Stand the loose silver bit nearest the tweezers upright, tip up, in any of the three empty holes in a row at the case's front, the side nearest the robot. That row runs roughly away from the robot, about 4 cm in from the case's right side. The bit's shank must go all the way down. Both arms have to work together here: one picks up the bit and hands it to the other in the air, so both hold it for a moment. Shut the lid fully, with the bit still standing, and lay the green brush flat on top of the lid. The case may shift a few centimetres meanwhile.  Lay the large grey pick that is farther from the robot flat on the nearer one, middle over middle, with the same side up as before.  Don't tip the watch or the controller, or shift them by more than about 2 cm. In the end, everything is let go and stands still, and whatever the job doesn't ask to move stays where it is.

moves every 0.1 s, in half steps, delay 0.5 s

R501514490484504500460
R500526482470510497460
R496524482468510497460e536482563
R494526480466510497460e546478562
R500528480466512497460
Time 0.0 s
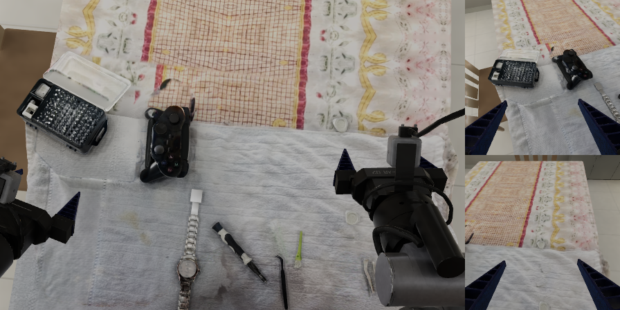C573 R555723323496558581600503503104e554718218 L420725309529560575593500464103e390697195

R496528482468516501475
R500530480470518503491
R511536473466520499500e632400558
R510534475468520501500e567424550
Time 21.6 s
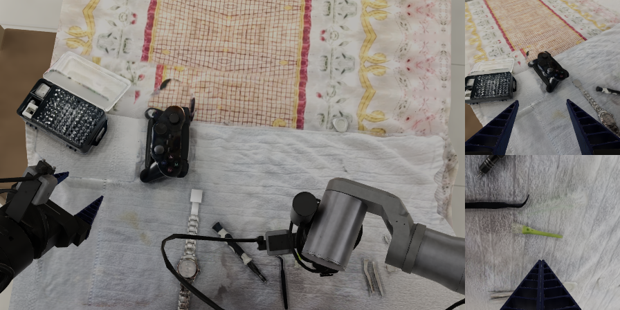C573 R537771289500600500491500600003e587678257 L434725307545559567583500444070e386696200

R498502500498608500500
R500502498498606500500e490538483
R500502500500606502500e492540479
R500504498500608502500
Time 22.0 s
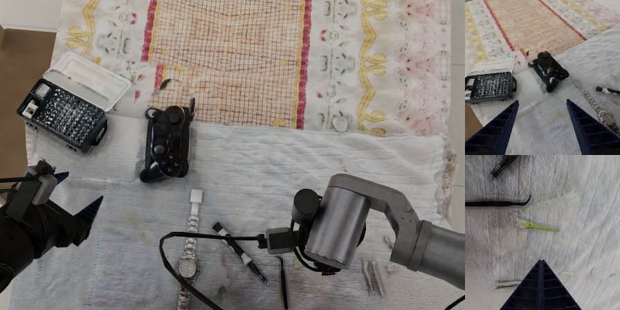C573 R537765289500600500498500600003e587677258 L434725307545559567583500444070e386696200

R500502500498608500500
R500502500498606500500
R502502500500606500500
R502502498500608502500
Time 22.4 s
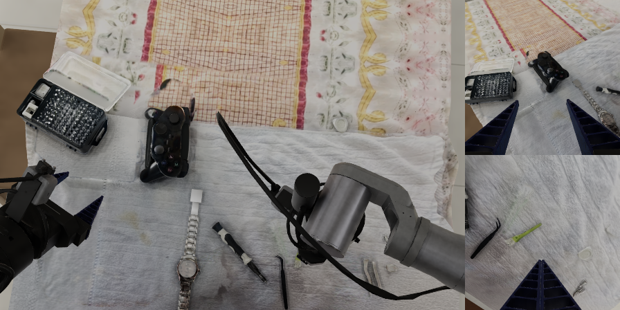C573 R537765289500600501570500572003e586682256 L434725307545559567583500444070e386696200

R500502498500608502500
R498502498498606502500
R490492499493568509500
R482484504487530513500e503486510
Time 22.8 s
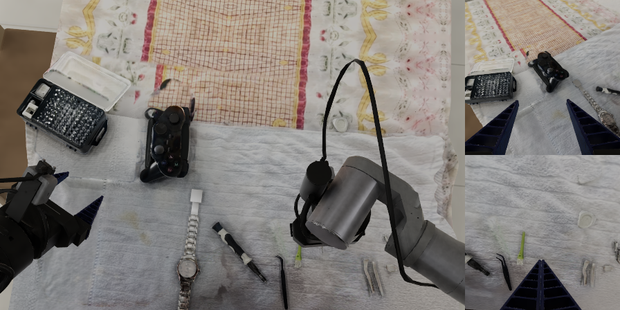C573 R537765289500600501600500498003e585687252 L434725307545559567583500444070e386696200

R487486507489516511500e506478518
R495490511495510507500 L512500499500506500500
R496494502495510507500 L524500498500510500500
R494492505495510509500 L530500497500512500500
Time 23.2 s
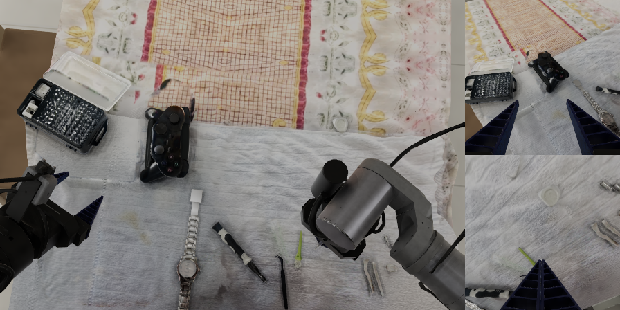C573 R537764289499600500571501430003e585692248 L434725307545559567583500444070e386696200

R492492505495508509500 L530502495500512500500
R494494505495508507500e507484509 L530502495500512498500
R492492505495508507500e507482509 L530502495500512498500
R500496504496506502500 L518500498500508500500
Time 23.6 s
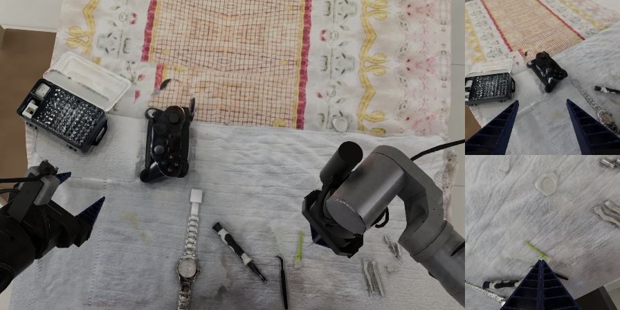C573 R534762290491599493562501421003e586690249 L436725307546559566582501442070e386696201

R496496502496506504500 L518500498500508500500
R494494505497508506500 L526502498500512500500
R492492505497510506500 L530502497500514500500
R492494503495510507500 L530500497500512498500
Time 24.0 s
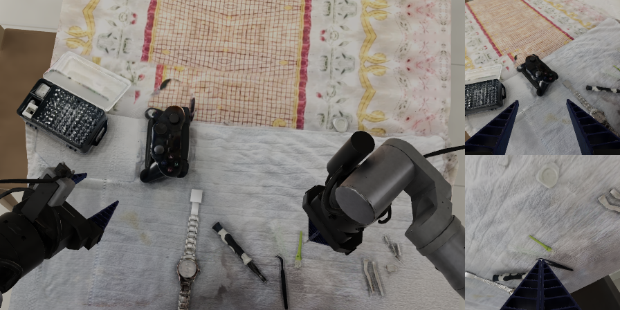C573 R532760291484598490557501418003e586688250 L442725306552559562576500435070e385696204

R492494503495508509500 L530500495500512498500
R494494503495508509500e506490501 L530502495500512500500
R496496502496506504500e508488503 L518502498498508500500
R500496504498506502500 L518502498500508500500
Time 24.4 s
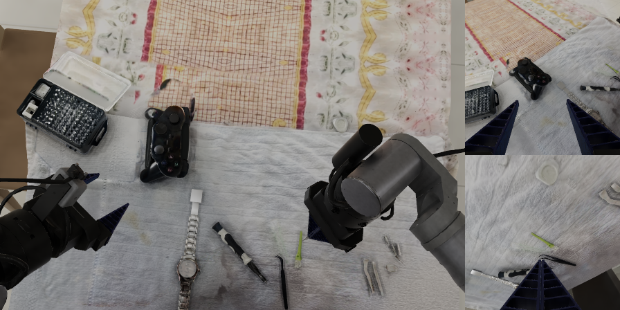C573 R531758291480597489553501415003e587687251 L447725305556559558571501430070e384696207

R494494503497508506500 L524502498500510500500
R494494505495510509500 L530500495500512500500
R494494505495510509500 L530500495500514500500
R492494503497510508500 L530502495500514500500
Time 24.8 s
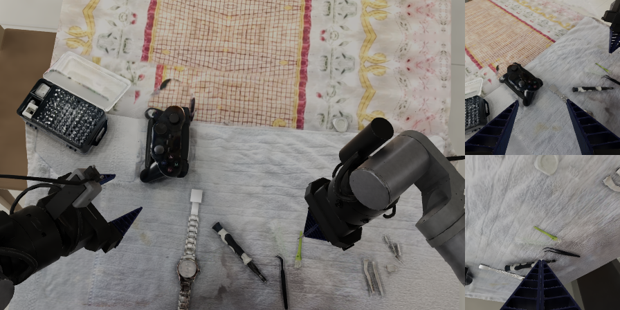C573 R529756292474596487548501412003e587687251 L452725304561559553565500424070e384696210

R492494503497508508500 L528502497500512500500
R496496500496506504500 L518500498500508498500
R496496502498506504500 L518500498500508498500
R494494503497508508500 L524502498498510500500
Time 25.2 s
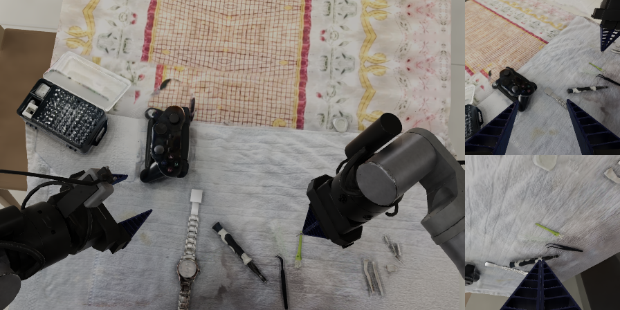C573 R528755292469594486543500410003e588686251 L457725304565559548559501419070e383697214

R492494503497510508500 L530502495500512500500
R494494505497510508500 L530500495500512500500
R494492503497508508500 L530500495500512500500
R496494504497508508500 L530500497500514500500
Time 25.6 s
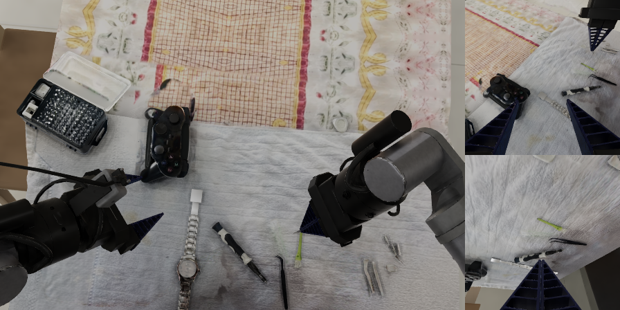C573 R527753293464592485539501408003e588686250 L462726303569558543552500415070e383697218

R498498502498506504500 L520502498500508500500
R496498502498506504500 L518500498500508500500
R494494503497508508500 L526500496500510498500
R492492505497510508500 L530500497500512498500
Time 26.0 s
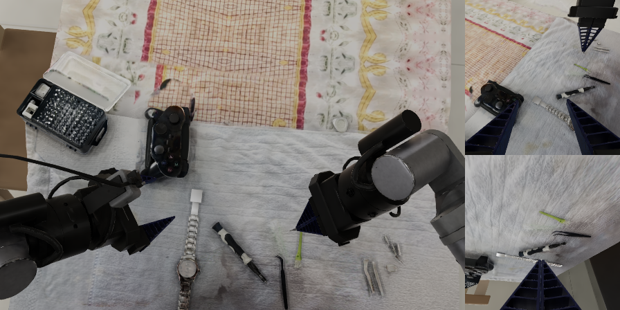C573 R525752294458589486533501406003e588687249 L468726302572558537545500411070e384698223

R494494505497510508500 L532502495498514500500
R492492503499508508500 L530500497500514500500
R494494503497508508500 L530500497500512498500
R496496502499506506500 L520502496498506498500
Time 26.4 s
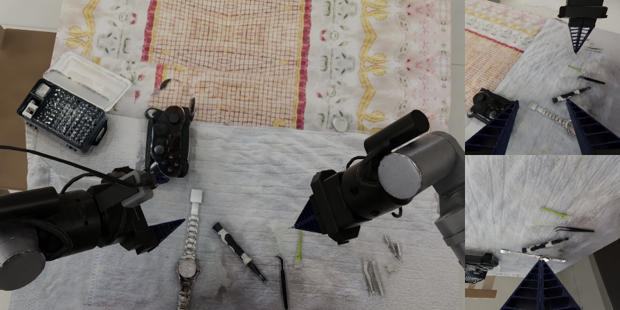C573 R524750294453587486529501404003e589688248 L473726301575558532539501408070e385699228

R496498504499506506500 L520502496500508500500
R494496503499508506500 L526504498500510500500
R494494503499508508500 L532502497500510500500
R494492501499508508500 L530504495500510500500
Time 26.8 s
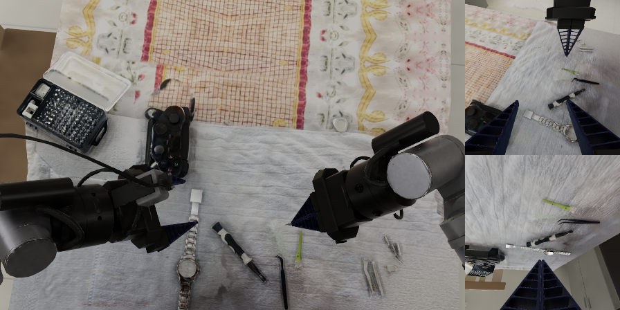C573 R522748295447584488523501403003e589688246 L479726300578558524530501404070e387700233

R494492503499508508500 L530504497500510498500
R492492503499508508500 L530504497500510498500
R494494503499508506500 L528502497500510500500
R494496503499506506500 L526504498498510500500
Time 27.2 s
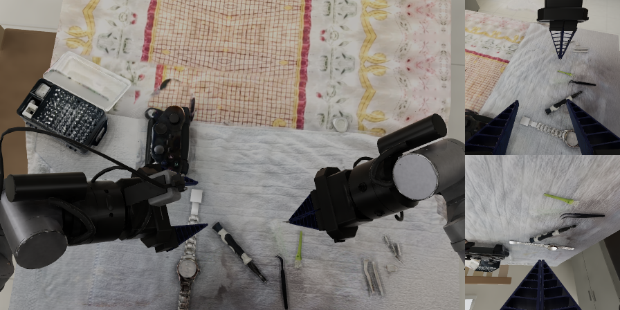C573 R521747296443581490519501402003e590689245 L483727299579558519524500403070e389701237

R494494503499506508500 L528506497498510500500
R494494503499508508500 L530508497500508500500
R494496503499508506500 L530508497500508500500
R492494503499506506500 L528508497500508500500
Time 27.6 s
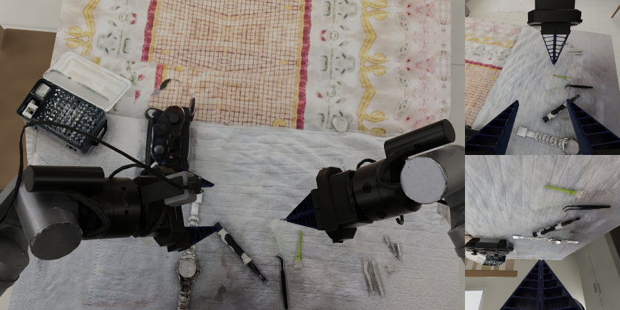C573 R520745296438578492513501401003e590690243 L489727299580558514517501401070e393702242

R492494503499506508500 L528508499500508500500
R494494503499508508500 L528508497500510500500
R496496500501506506500 L526508498500508500500
R496498500 L524508500
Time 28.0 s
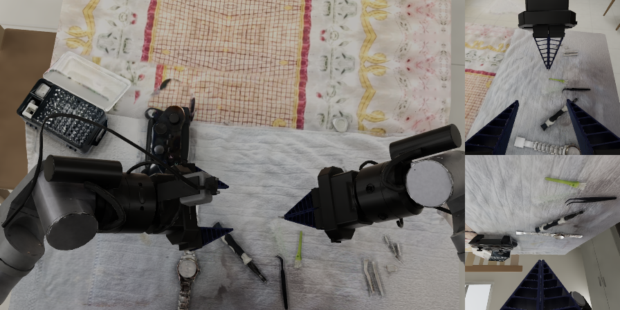C573 R518744297434575495508500400003e591691241 L495729298581558508510500401070e396703246

L520512500
L518510500
L516508500
L514508501
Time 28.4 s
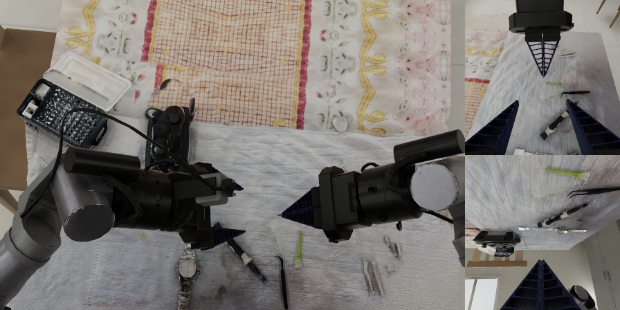C573 R517743298430571497504500400003e591692239 L500730298581558504504500400070e400704250

L514508501
L514506501
L512504501
L510506501
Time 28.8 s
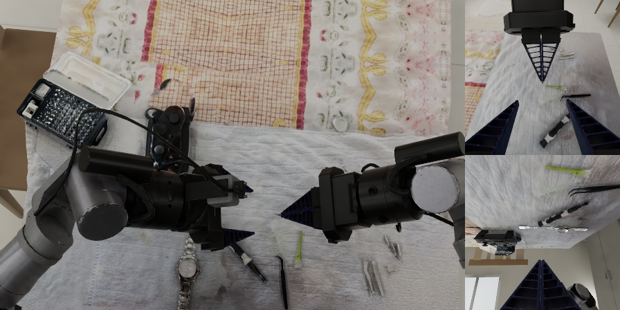C573 R517742298429571498503500400003e591693239 L504732297581558503503500400070e403705251

L510506501
L510504501
L510504501
L510504501
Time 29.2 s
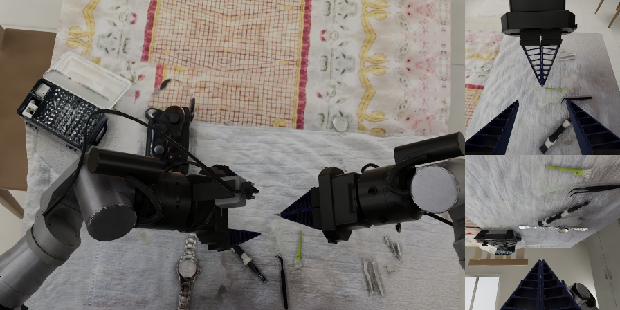C573 R517742298429571498503501400003e591693238 L507734297581558503503500400070e405706251

L510504501
L508504501
L508504501
L510504501
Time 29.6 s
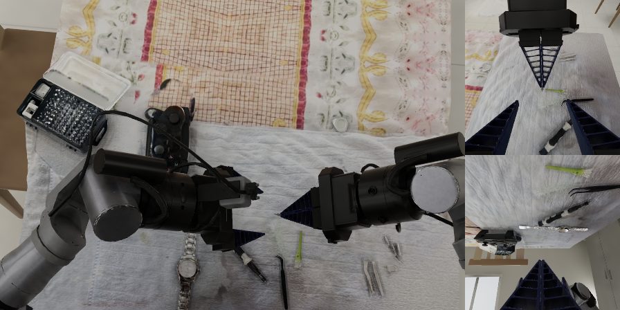C573 R517742298429571498503501400003e591693238 L508735297581558503503500400070e406706252

L510504501
L508504501
L504502500
hold
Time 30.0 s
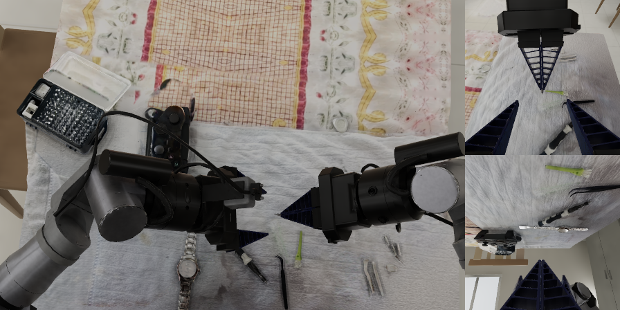C573 R517742298429571498503501400003e591693238 L510736297581558503503500400070e408707252

hold
hold
L506502501500502498460
L508504501500502498460
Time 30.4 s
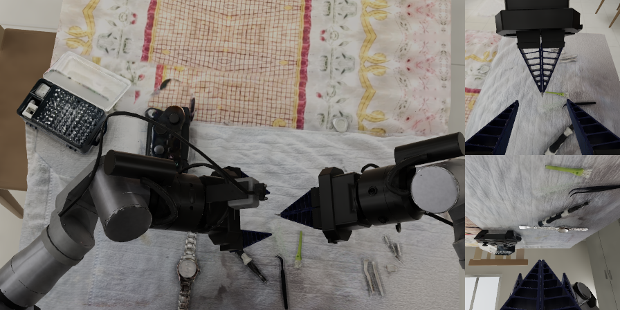C573 R517742298429571498503501400003e591693238 L511736297581558503503500400070e409707252

L508506501500500500460
L508506499500500500477
L508506499500500500489
L508506501
L506504501
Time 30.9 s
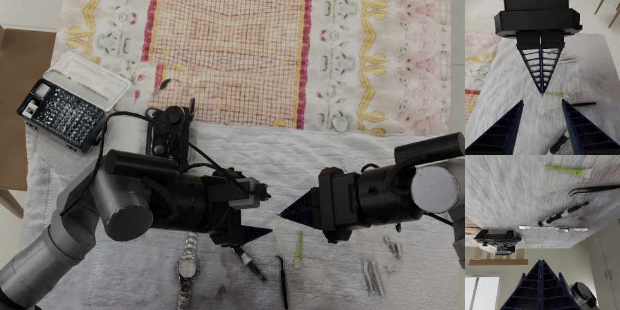C573 R517742298429571498503501400003e591693238 L512737298582557502502500400047e409707252

L506504501
L506504501
L508504501
L508506501
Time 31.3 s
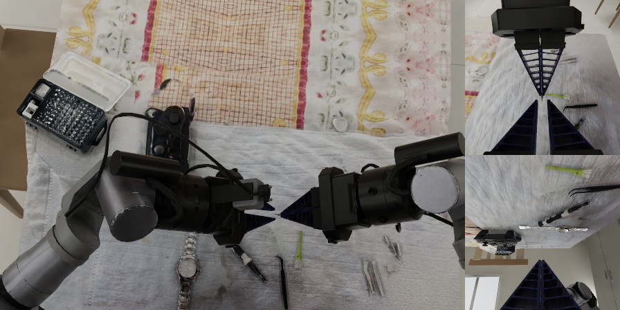C573 R517742298429571498503501400003e591693238 L513738297582557502502500400015e410708252

L508506501
L504504502
hold
hold
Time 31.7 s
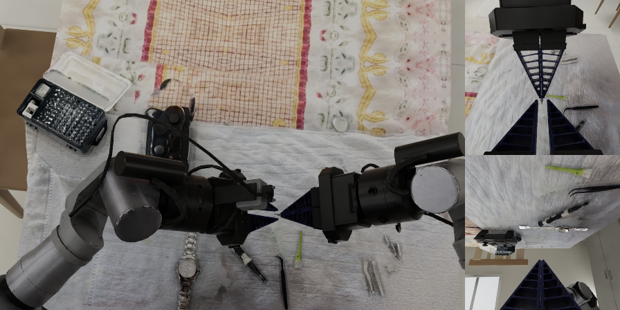C573 R517742298429571498503501400003e591693238 L514739297582557502502500400015e411708252

hold
L500500500500500500485
L500500500500500500485
L500500500500500500496
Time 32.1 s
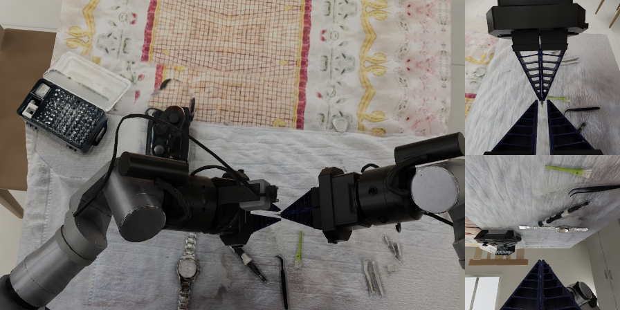C573 R517742298429571498503501400003e591693238 L516740298582557502502500400015e412708252

hold
hold
hold
hold
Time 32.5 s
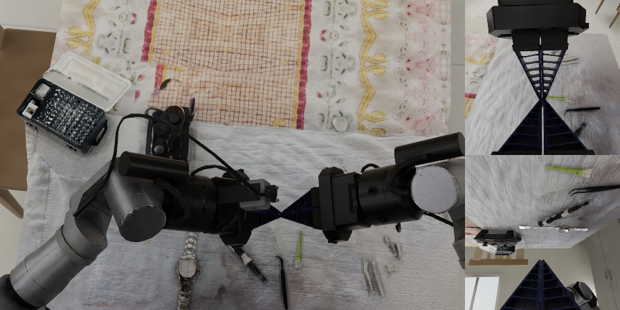C573 R517742298429571498503501400003e591693238 L516740298582557502502500400004e412708252

hold
hold
hold
R500500500500500500521
R500500500500500500521
R500500500500500500513
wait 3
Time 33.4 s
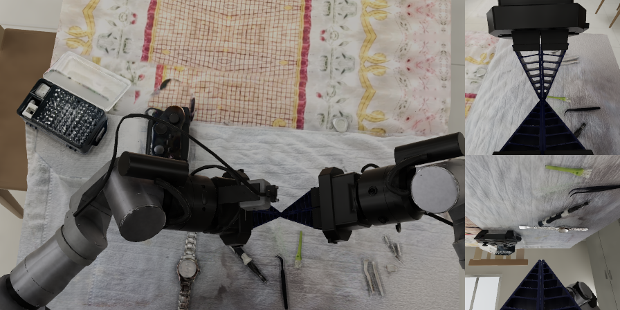C573 R517742298429571498503501400007e591693238 L516740298582557502502500400003e412708252

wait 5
R508494501500496498521 L488498501500494502498
R516488502500492496521 L476498504498490504498
R519484506502488496511 L468498505498490504498
R519486506501488494500 L468498505500488504498
R519488506499490494500 L468498505500488504498
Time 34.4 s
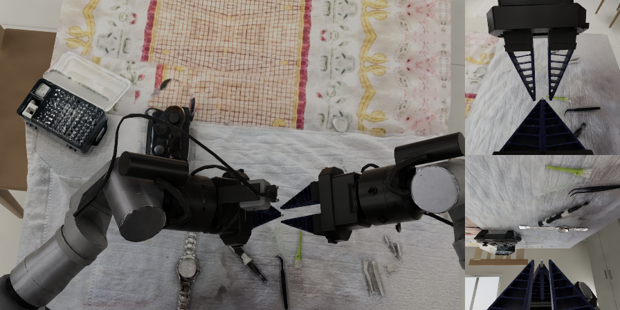C573 R517742298429571498503501400023e591692239 L516740298582557502502500400003e412708252

R521486506499488494500 L470496503500490504498
R514492503500492496500 L478498504500492504498
R509498507501490494500 L480500506500488504498
R511504509503484490500 L475502512499482506498
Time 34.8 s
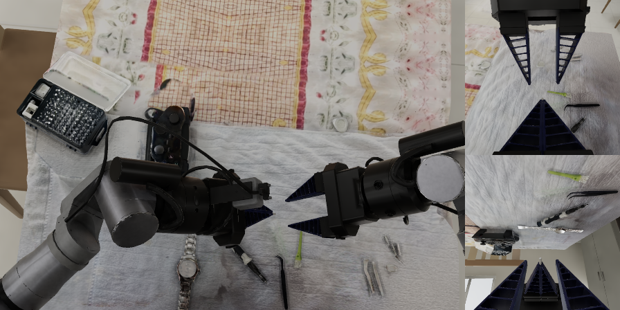C573 R520740298431572494509501400043e591690242 L511739298580559507509500400003e410708250

R509504515503480490500 L471502513499478506498
R507504509501486492500 L479500510500484504498
R507504511501486492500 L479502508498486504498
R511508513503482490500 L475502512499480506498
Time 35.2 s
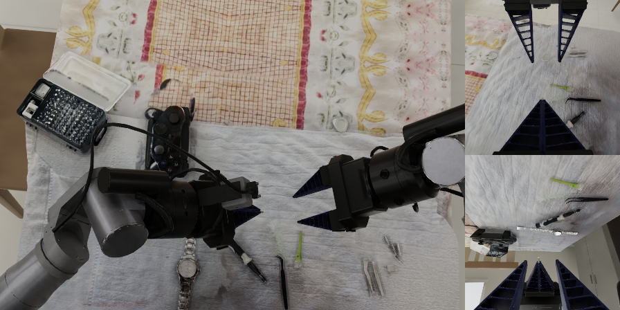C573 R523739299434575490516500401043e590687246 L506739299578562513516500401003e406708247

R510508517503482490500 L473502513499478506498
R507506513501486492500 L481500508498484504498
R507506513503486492500e485472530 L479500510498484504498
R511508513505482489500e485470530 L475500512498482504498
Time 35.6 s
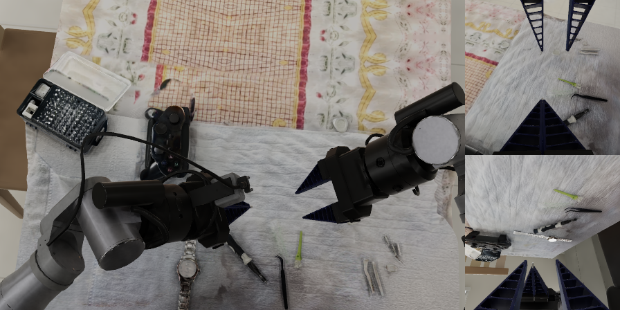C573 R525740302441579484528501404043e587685253 L501740302573565522529499404003e405709244

R516508517505482487500 L473500513498480504498
R509506513503486492500 L479500512498484504498
R507506513503486492500 L481500510498484504498
R511508515505482489500 L475500514498480504498
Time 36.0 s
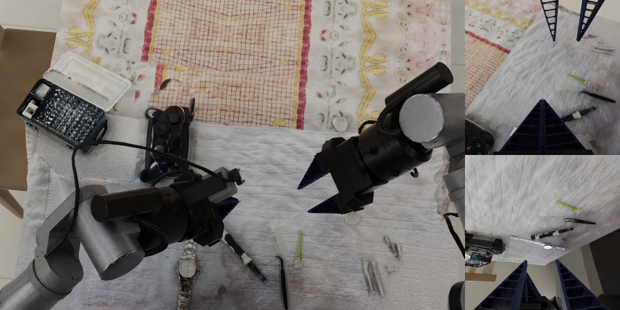C573 R527741304448583479539501408043e582681259 L496740304567568531542500409003e405710242

R510506517505482489500 L475502512496480504498
R509506513505486491500 L479502510496484502498
R509506511505486493500e484476518 L479500510496484502498
R511506513505484491500e480474520 L473502513496480504498
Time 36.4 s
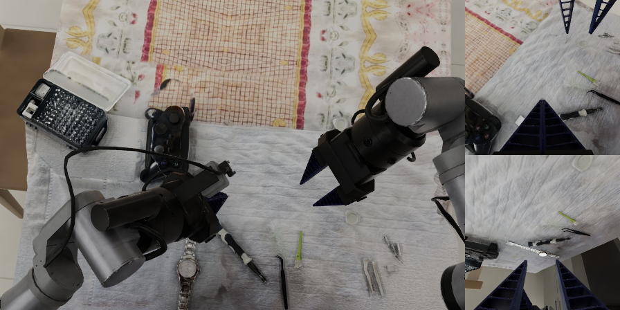C573 R529743307456587476550501413043e578677265 L492741307560571538554500416003e406711240

R518508518507482487500 L475500514498478504498
R509506515505486491500 L481500512498484502498
R509506513505486493500 L481502508496484502498
R511506515507482493500 L473502513496480504498
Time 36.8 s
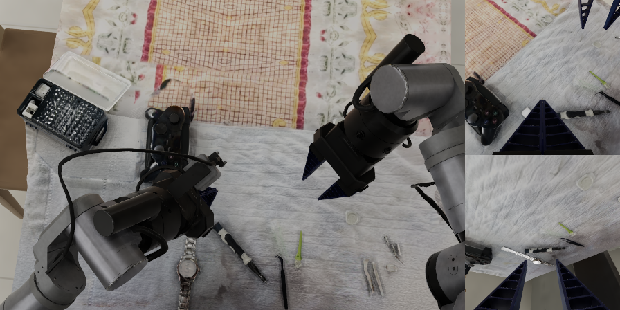C573 R530745310464590475560502420043e572674269 L487741309552573543564499424003e408712239

R510506517507482491500 L473500515496480504498
R509506515505486493500 L479498514496484504498
R509506513507486493500 L479500512496484502498
R511506515509484493500e493488507 L475502514496480502498
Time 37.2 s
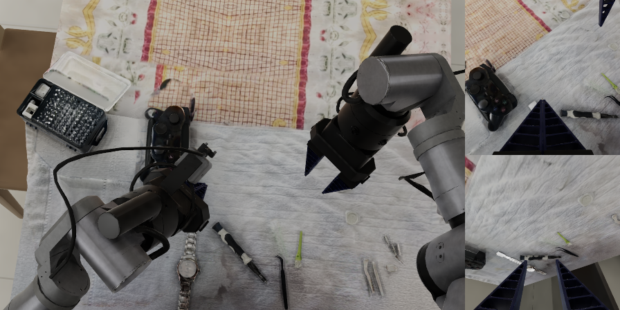C573 R533746313473593476569501428043e568671272 L482742311544576548574499433003e410713239

R510506517509482493500 L471504515494478503498
R513504515507486493500 L479500512496484502498
R509506513507486493500 L477500512496482502498
R510506517509482493500 L473502515496480502498e496494518
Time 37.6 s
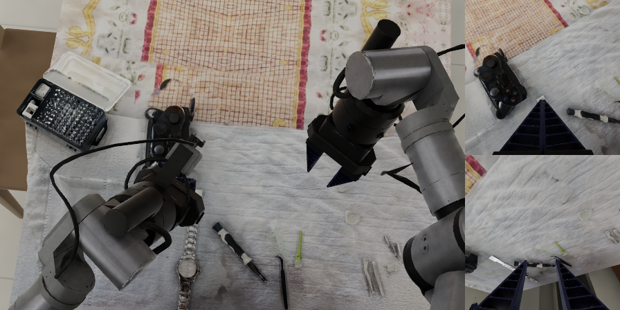C573 R535748316480595478577501436043e563669274 L477742314535579551582500443003e412714240

R508506517509480493500 L471502515494480503498e494490521
R508504515508486495500 L477504512496484502498
R507506513508486497500 L479502512496482502498
R510506517510482495500 L473502513494480503498
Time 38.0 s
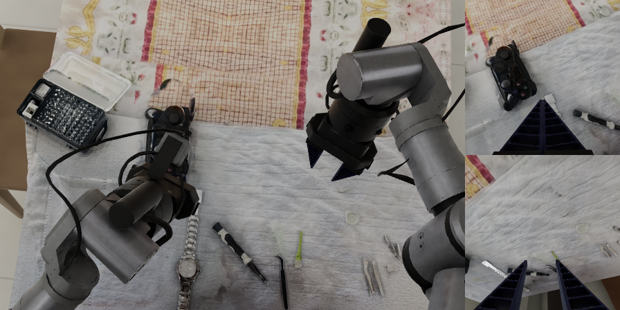C573 R537749319487597482584501446043e562668275 L472743316527581552589500455003e414714241

R512508517510480495500 L471500517494480503498e496490524
R509506513508484497500 L477502512496482502498e490488523
R507506513508486497500 L477502512496484502498
R511508515510484497500 L473504513494482501498
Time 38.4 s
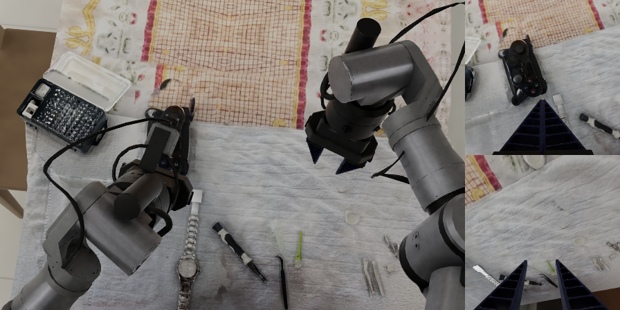C573 R539751323492599486590501456043e561668276 L467744319518583553595500468003e415713244

R511508515510482497500 L471502515494478501498
R509508511508484495500 L477502512496482500498
R507508511508484497500 L479502512496482500498e492488519
R509508513510482497500 L473502513494480501498e488484523
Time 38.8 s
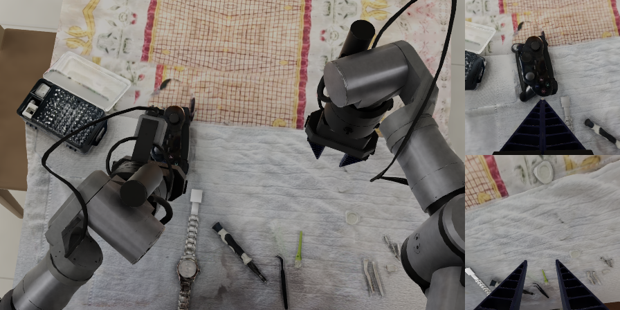C573 R541752326496600492595501467043e561668276 L463744321510585551598500481003e415712248

R513508515512482497500 L471502515494480501498
R507508509508484499500 L475502512496484500498
R509508509508486499500 L477502512496484500498
R511508513510484499500 L473502513494480501498
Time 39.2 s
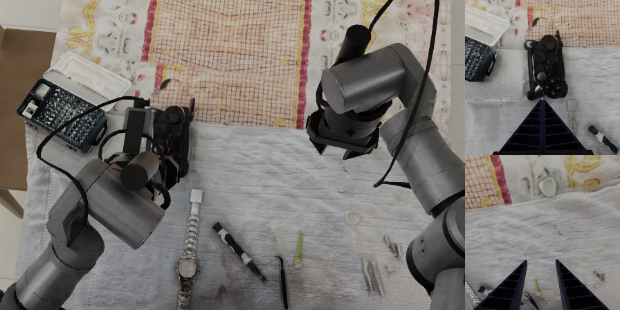C573 R542754329498600499598501479043e563668275 L458745323503587549600499494003e417711250

R511510515510482499500 L471502515494478501498e490480525
R507508511508484499500 L477500512496482500498e482480524
R509508511508484499500 L475500512496484500498
R511508513510482499500 L475504512494480499498
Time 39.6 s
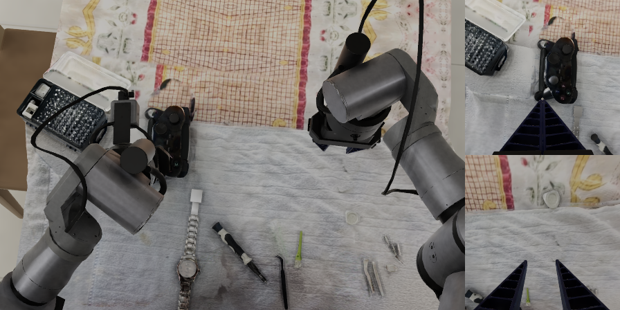C573 R544755332499600506600501491043e566669274 L453745325497589545600499507003e416709254

R511510513510482499500 L471502515494478499498
R507508509508486501500 L479502510496484498498e486482517
R509508511508486501500 L477502510496484498498e480480518
R511508513510484501500 L471502513496480498498
